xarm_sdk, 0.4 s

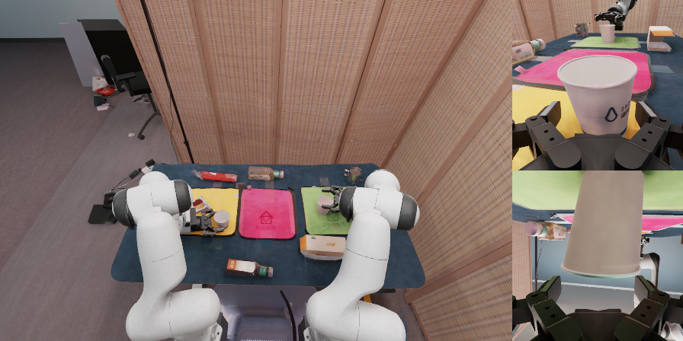R 569 -294 106, 14 98 -13, -99 13 -5, 85. L 464 219 31, 26 -93 -25, -97 -26 -3, 85. Camera -120 -3 1133, 64 4 -76, 4 -100 -2
right.set_servo_cartesian([568.6, -294.4, 106.4, -160.5, 81.9, -78.5])
right.set_gripper_position(848)
left.set_servo_cartesian([464.3, 218.8, 31.4, -173.5, -75.4, -81.2])
left.set_gripper_position(849)

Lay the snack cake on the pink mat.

right.set_servo_cartesian([566.7, -257.1, 156.9, -181.2, 76.9, -102.0])
right.set_gripper_position(800)
left.set_servo_cartesian([454.9, 250.1, 105.9, -173.7, -74.2, -82.2])
left.set_gripper_position(850)
